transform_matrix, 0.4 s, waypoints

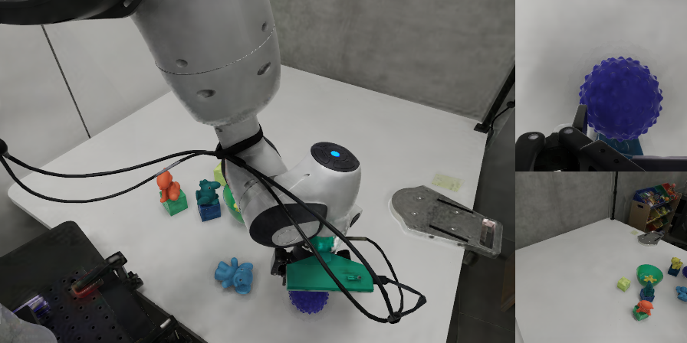R 466 -214 90, -1 1 -100, -67 74 1, 87. Camera 146 -377 718, 53 51 -68, 69 -72 1
matrix: -0.742 -0.670 -0.014 0.466 -0.670 0.742 0.008 -0.214 0.005 0.015 -1.000 0.090; gripper: 0.087

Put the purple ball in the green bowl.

matrix: -0.741 -0.672 -0.005 0.475 -0.672 0.741 0.000 -0.219 0.004 0.003 -1.000 0.061
